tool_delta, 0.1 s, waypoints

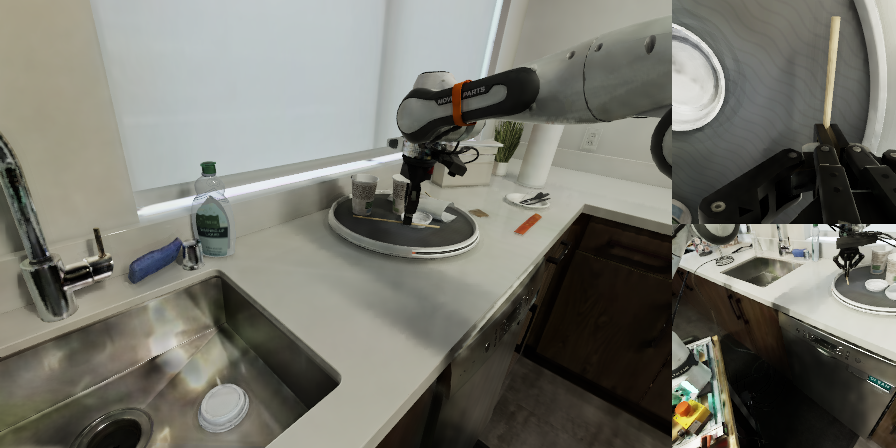R 203 337 775, -2 100 2, -19 1 -98, 4. Camera 420, 2 42 91, 100 -5 0

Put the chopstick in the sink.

R506502490500503501496
